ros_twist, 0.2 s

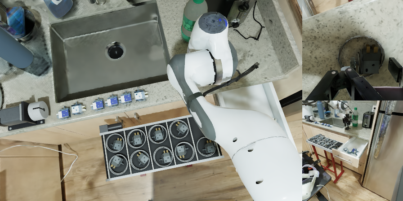R 778 45 41, 5 0 -100, 18 98 1, 58. Camera 444 181 850, 26 5 -97, -4 -100 -6

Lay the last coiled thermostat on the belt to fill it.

twist: {linear: {x: 0.000, y: -0.001, z: -0.018}, angular: {x: 0.00, y: 0.00, z: 0.00}}
gripper: {position: 0.057}
